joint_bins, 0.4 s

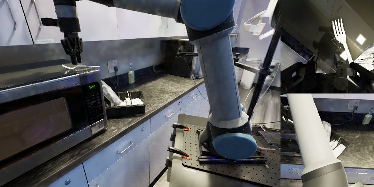R joints -183 -70 58 -78 -90 -18, 636 101 393, 0 0 -100, 26 -96 0, 33. Camera 192 589 493, 28 -87 -41, -95 -30 -2

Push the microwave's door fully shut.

118 134 118 134 128 66 97
